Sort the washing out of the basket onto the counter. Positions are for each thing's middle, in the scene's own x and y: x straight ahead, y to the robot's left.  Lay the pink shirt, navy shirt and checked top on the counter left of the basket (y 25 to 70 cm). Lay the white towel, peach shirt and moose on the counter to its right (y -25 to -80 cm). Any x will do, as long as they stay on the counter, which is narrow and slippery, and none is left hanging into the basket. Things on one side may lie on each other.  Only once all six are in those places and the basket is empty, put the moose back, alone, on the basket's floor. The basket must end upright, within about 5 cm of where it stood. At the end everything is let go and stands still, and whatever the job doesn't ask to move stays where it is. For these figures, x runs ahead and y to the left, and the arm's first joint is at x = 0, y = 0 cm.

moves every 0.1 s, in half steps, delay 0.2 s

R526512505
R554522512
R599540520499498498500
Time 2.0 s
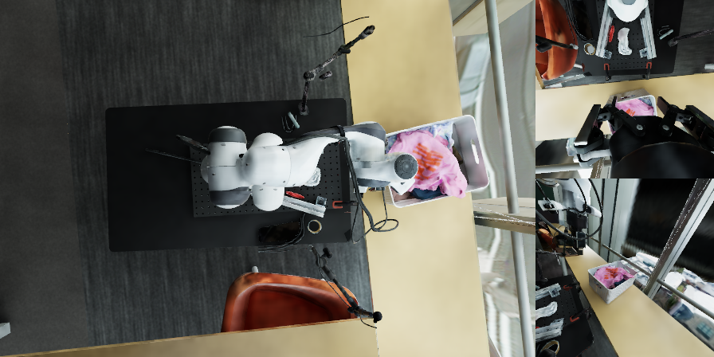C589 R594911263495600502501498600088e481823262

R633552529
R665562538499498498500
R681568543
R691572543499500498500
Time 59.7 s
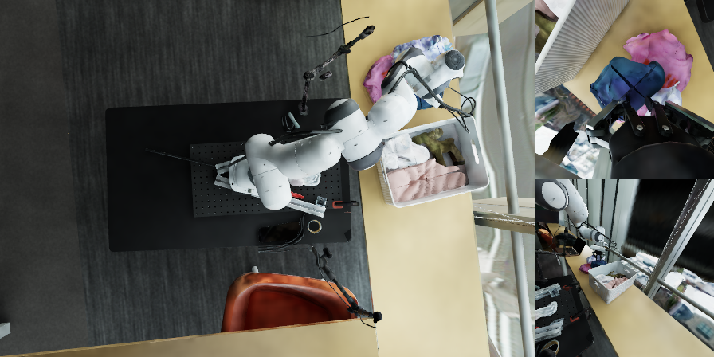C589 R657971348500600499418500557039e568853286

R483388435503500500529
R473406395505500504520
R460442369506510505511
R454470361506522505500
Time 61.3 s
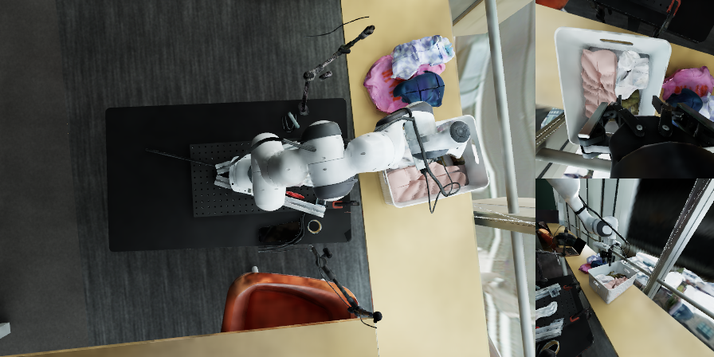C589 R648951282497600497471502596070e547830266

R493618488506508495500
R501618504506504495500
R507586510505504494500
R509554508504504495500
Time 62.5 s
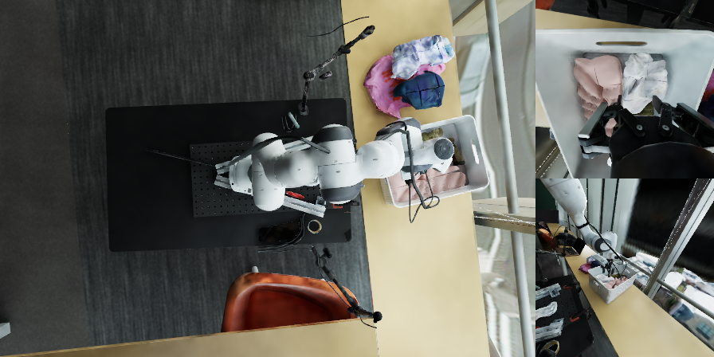C589 R646971277500600499478501597070e554834264

hold
hold
hold
hold
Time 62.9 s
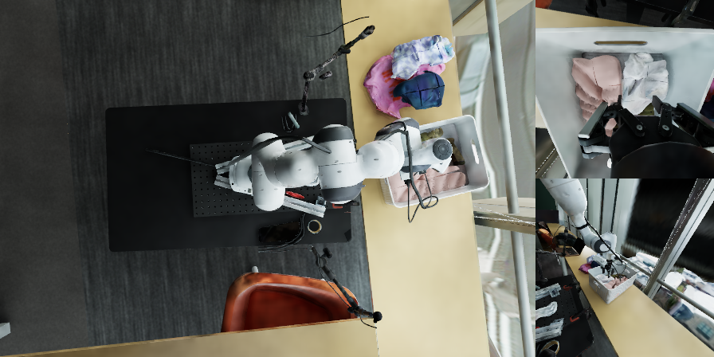C589 R646972277500600500478500597070e555834264

hold
R504522499
R509546498501502502500
R510566497
R512580496
R513580497
R517576499
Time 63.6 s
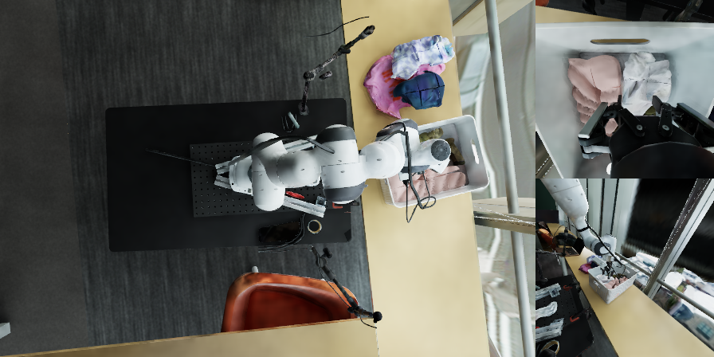C589 R645979277500600500478500598070e558837264

R518570501
R518568501
R518548501
R516530501
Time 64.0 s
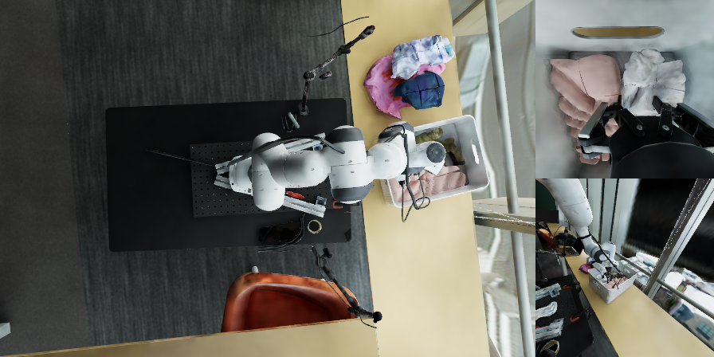C589 R645990277499600501479499598070e563842264

R514516499497500500460
R513508497497500500460
R512508499497500500460
R509510498497498500460
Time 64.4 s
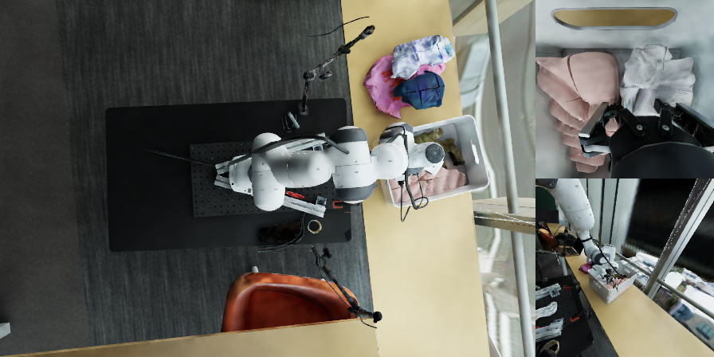C589 R646992277500600502480498598058e566844264

R503512500496498501460
R503512500496498501460
R501510502498500501460
R501508502498500501460
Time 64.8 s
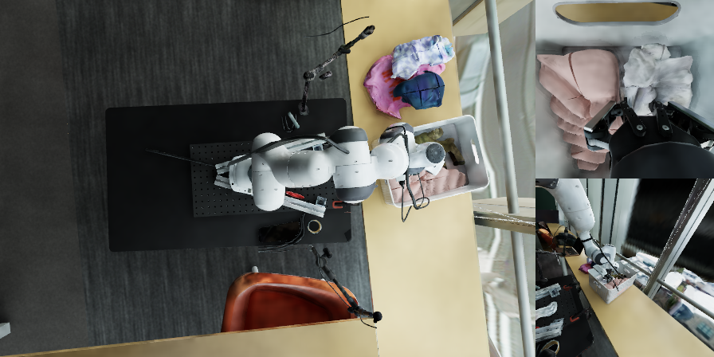C589 R647992277500600500479500598047e566844264

R501508502498500501460
R501508502
R501508502
R501508502
R501508502
R500484503
R501460502
R501436502
R498414501
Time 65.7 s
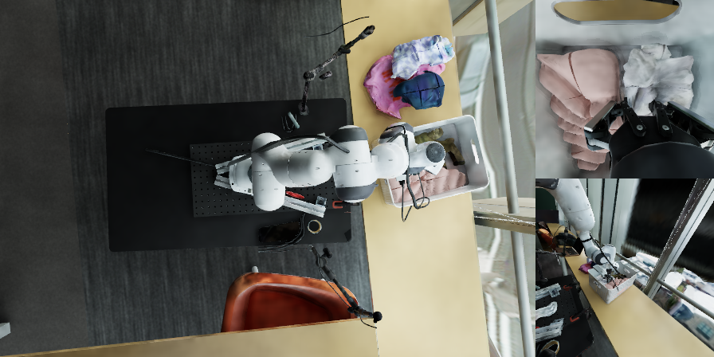C589 R648992276501600500480500598046e565844265

R496394501
R494380499
R496358498
R498340497
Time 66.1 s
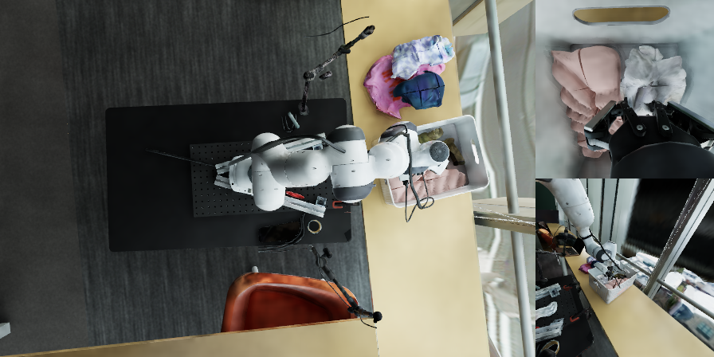C589 R650984276501600499480501598046e562840265

R499326498
R499316498
R497318500505498504490
R494324499505496504490
